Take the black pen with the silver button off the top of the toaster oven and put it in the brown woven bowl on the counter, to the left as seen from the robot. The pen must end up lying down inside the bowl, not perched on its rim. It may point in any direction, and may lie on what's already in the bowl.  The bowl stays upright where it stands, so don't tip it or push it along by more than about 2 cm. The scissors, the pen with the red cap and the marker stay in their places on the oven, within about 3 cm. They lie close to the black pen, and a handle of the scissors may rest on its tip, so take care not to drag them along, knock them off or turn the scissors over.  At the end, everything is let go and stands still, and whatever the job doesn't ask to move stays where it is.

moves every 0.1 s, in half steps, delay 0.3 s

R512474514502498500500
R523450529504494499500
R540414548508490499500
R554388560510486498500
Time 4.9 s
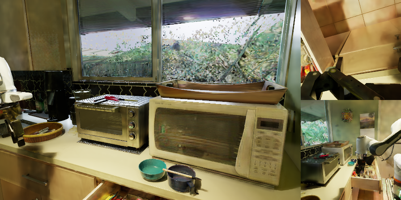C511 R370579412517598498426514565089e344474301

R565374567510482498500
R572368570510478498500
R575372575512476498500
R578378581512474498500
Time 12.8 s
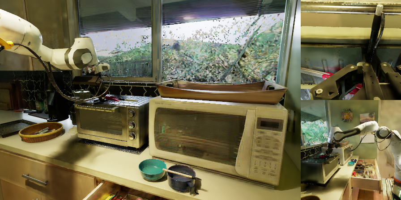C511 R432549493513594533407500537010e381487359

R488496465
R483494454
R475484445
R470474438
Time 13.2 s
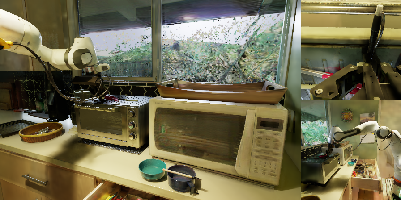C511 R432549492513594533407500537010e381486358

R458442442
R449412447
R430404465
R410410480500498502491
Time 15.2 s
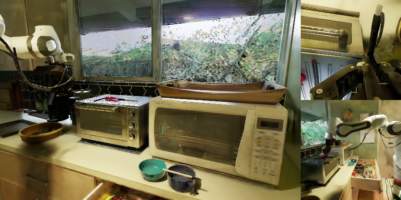C511 R383537491508594532403501523010e368479350

R436500541504490501491
R434506541504490501491
R432512543504488501491
R422518547504486501491
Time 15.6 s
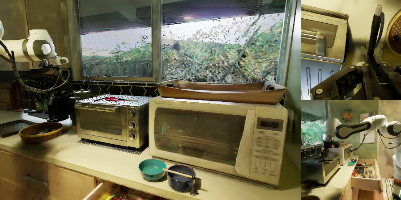C511 R372542493506595531401501516010e367480352

R436510541504490501491
R436516541504490501491
R436520543505490503491
R430528544505488503491
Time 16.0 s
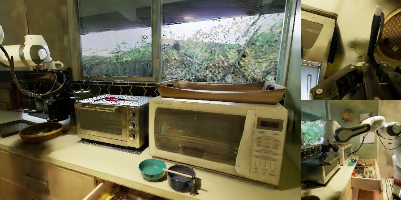C511 R363548496504595532401501510010e366482355

R442518540505492503491
R442524540504492501491
R440526540504492501491
R432534541504490501491
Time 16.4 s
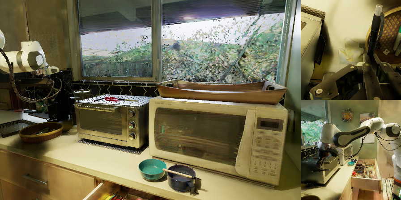C511 R354555499502595532400501504010e365484359

R443522537505492503491
R442526540505494503491
R442528540505496503491
R440530542505496503491
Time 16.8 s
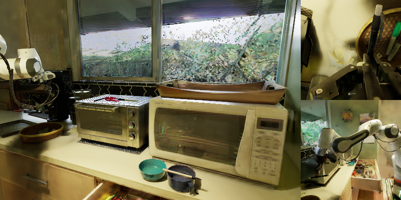C511 R346563502501595532400501499010e364487363

R449518538505498503491
R455514537
R461508537
R463504536
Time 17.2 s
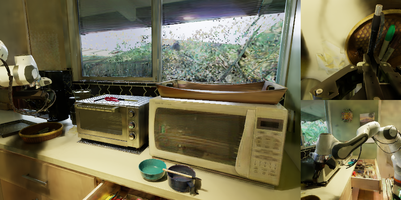C511 R338571504500595532400501496010e363489367

R465500536
R471496533
R477492532
R481490531
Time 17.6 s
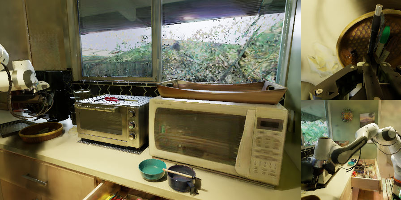C511 R333575505499595532400501496010e362492370

R481490531
R481490531
R480492529
R484488529
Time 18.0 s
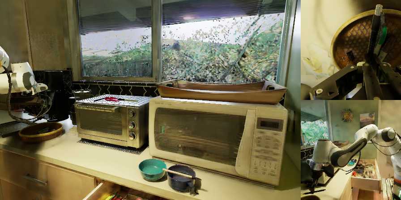C511 R331578506499595532400500496010e361493372

R488484528
R492480528
R494478527
R494476525
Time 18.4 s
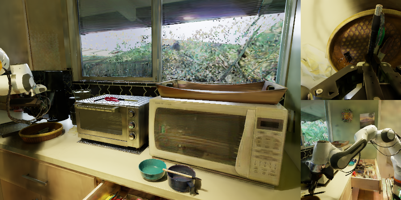C511 R329579507499595532400500496010e361494373

R494478525
R495482521
R498488514
R501496506
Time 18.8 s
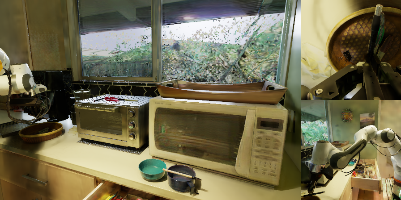C511 R329578508499594533400500496010e361495373

hold
R501502496
R501500494
R501498494
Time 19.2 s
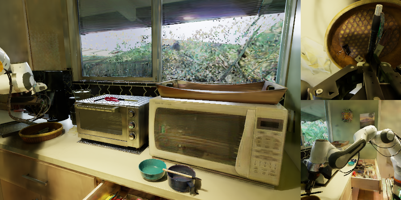C511 R328577511498594534400499497010e360496374

R501498496
R501498496
hold
hold
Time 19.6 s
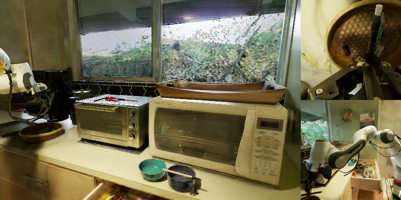C511 R328577510499594534400500497010e360496374

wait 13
R501526516500502500491
R502548536500504500491
R500550538
R496568553502506500491
R492576566504508501491
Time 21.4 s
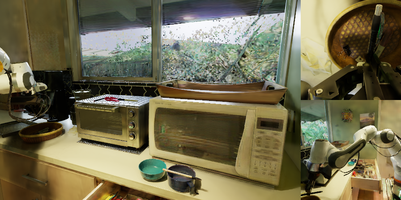C511 R329578510499594533400500498010e360497375

R491576572504508501491
R489586573505506503491
R489588571507506503491
R492578562507504503491
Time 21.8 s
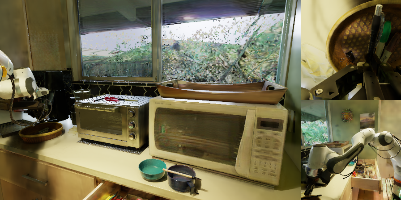C511 R330587513502595532400501501010e359502379

R490570554507502503491
R491558546507502503491
R492548542506500501491
R494536537506500501491
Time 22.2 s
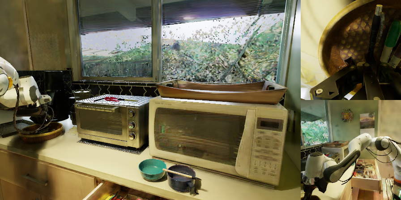C511 R330599518502595531400501503010e358510385

R493532533506500501491
R493528532506500501491
R493528532506500501491
R493526530506500501491
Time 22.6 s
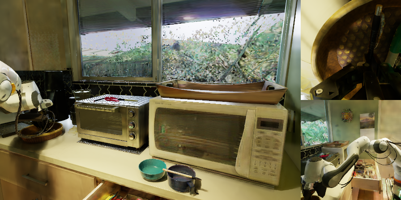C511 R329605520502595531400501503010e358514387

R493524530506502501491
R495524529507502503491
R495524529507500503491
R494524527506500501491
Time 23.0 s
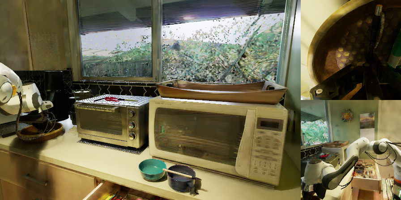C511 R329607520502595531400501503010e357515388

R494520527506500501491
R494516527506500501491
R494512525506500501491
R494512525
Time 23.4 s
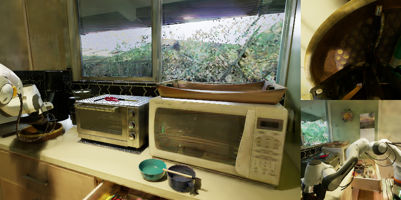C511 R329609521502595531400501503010e357516389

R494512525
R494512525
R495512521
R496510515
R499506508
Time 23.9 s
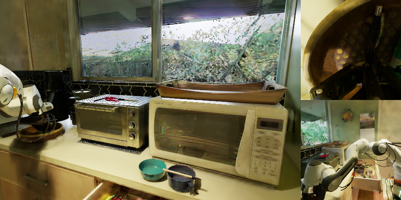C511 R329609522502595533400501503010e357518389

R500504502
R500504498
R501504496
R501504496
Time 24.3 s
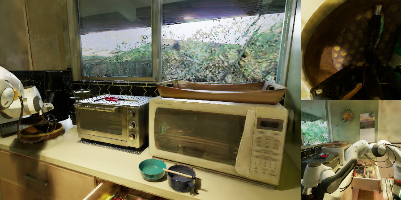C511 R328610524501594534400500503010e357520390

R501504496
R501504496
R501504496
R501504496
R501504496
R501504496
R501504496
R501504496
R501504496
R500500498498500500517
R500496500498500500517
R500496500498500500517
R496494499498500500508
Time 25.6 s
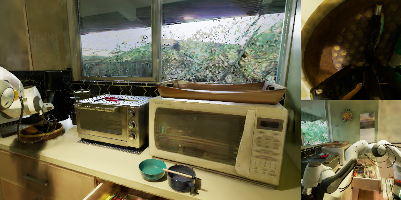C511 R328610524501594534400500503010e356520390

R493476495
R493460493
R492430487
R493400479
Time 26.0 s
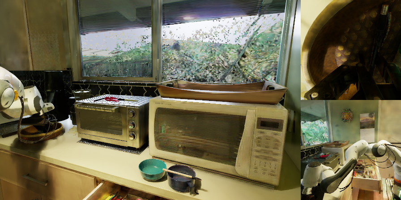C511 R329610525502594534400501504027e357520390

R491368467498500502539
R489346453498500502539
R484348438496500503540
R484360426495500505540
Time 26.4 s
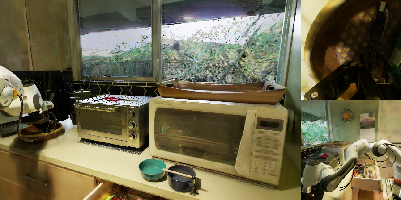C511 R329603525503594535400501504029e356516388

R486384423495500505540
R488404427495500505533
R493436440495498505525
R494460452495498505516
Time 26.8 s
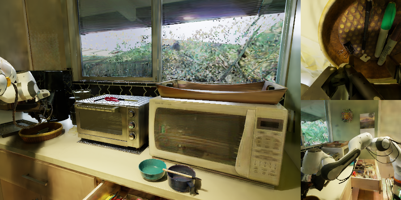C511 R327584521503593536400502504065e356507383

R494476462495498505507
R495482468495498505500
R494480473495498505500
R492476475497498507500
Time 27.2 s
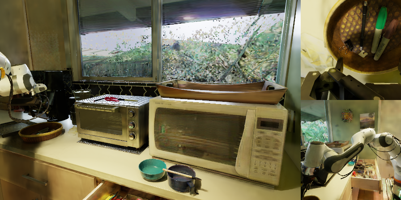C511 R327579517504593536400502504089e357501379

R495474479
R497480482
R500488488
R499498496
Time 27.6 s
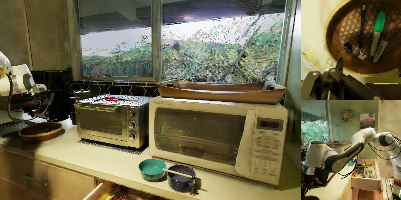C511 R326578515502594535400500505089e357500378

R500504502
R501508506
R499506506
R499502508
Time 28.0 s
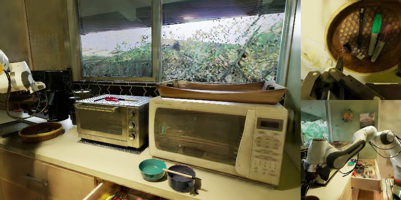C511 R326576512501594534400500504089e358498376

R497502509
R497502509
R497502509
R497502509
R497500509
R497500509
R497498509
R497498509
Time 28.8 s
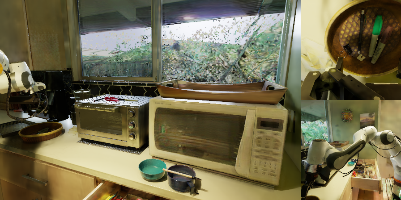C511 R327576512501594533400500503089e358498376

R497498507
R499498504
hold
hold
hold
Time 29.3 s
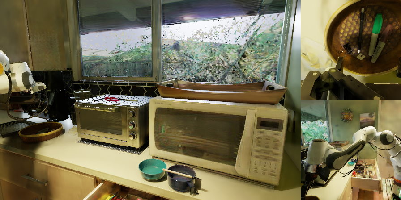C511 R327576513501594534400500503089e358498376

hold
hold
hold
hold
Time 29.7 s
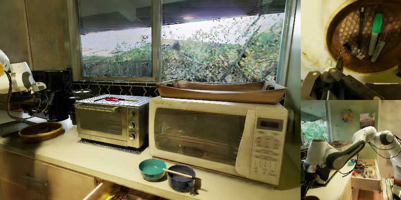C511 R326576513501594534400500503089e358498377

hold
hold
hold
hold
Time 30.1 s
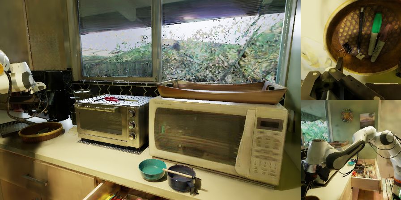C511 R326576513501594534400500503089e358498377

hold
hold
hold
hold
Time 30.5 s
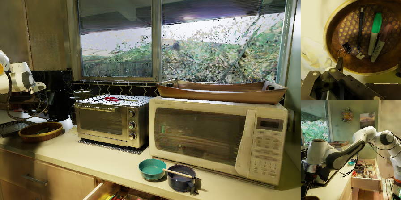C511 R326576513501594534400500503089e358498377

done
